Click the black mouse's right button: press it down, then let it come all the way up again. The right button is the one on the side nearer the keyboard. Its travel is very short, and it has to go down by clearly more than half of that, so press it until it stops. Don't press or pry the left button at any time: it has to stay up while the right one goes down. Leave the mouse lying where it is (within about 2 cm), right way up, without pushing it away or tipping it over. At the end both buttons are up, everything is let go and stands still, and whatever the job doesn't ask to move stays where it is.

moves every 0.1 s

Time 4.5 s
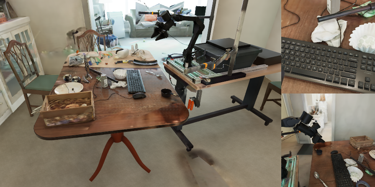C530 R524597636426562474467500594085

R495506489500499499460
R489514478501497499460
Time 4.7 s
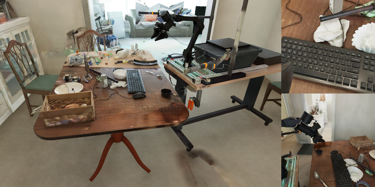C530 R523598633427562473465500594061

R482523463501495498460
R478529454502495497460
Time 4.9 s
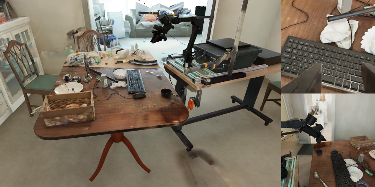C530 R519604625429564471462500592023

R477533450502495497471
R477533451502494497485
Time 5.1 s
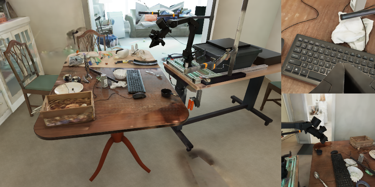C530 R515611614432566469458499591000

R476534453502494497500
R477535453501494497500
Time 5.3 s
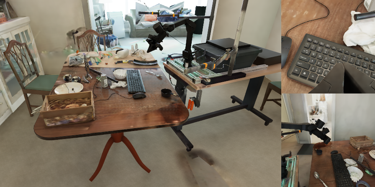C530 R510618605435568467454499589000

R478537454501494497500
R478538455501494497500
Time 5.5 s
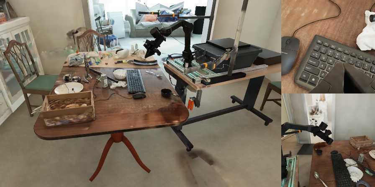C530 R506626596437570465451499587000

R479540456502495498500
R479541456502494498500
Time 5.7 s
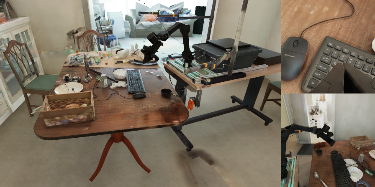C530 R502634587440571463447499585000

R480545459502494497500
R480546461501494497500
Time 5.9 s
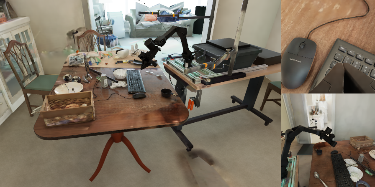C530 R499641581443573463444499583000

R482548462501494497500
R483549463502494497500
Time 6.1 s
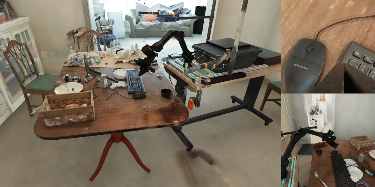C530 R494654572447575460440500580000

R486544470502495497500
R488538476501495498500
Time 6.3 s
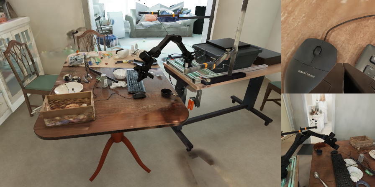C530 R492663566450576460437500578000

R491529485501497499500
R494520489500498499500
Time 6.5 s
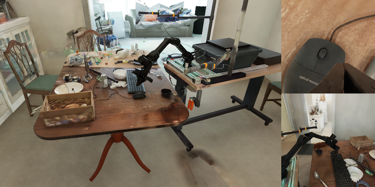C530 R491668563452577459436501577000

R497509495
R499501497
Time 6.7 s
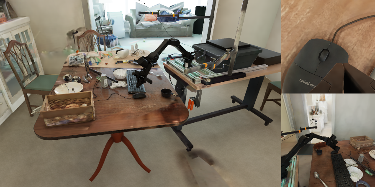C530 R490670562452577458435501576000

R499500500
hold
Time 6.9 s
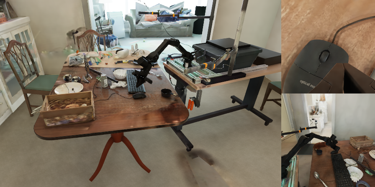C530 R490670562452577458435501576000

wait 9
R497506496
R495511490
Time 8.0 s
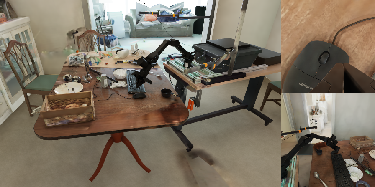C530 R489671561452577458435501576000

R494516489
R494519490
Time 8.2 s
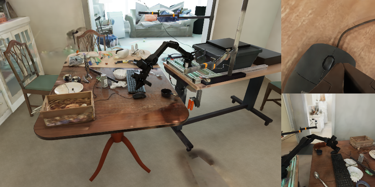C530 R488675559452577458435501576000

R497519493
R499516496
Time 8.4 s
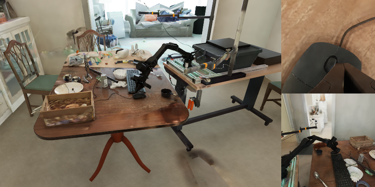C530 R488678558452578458435501576000

R499510498
R499506499
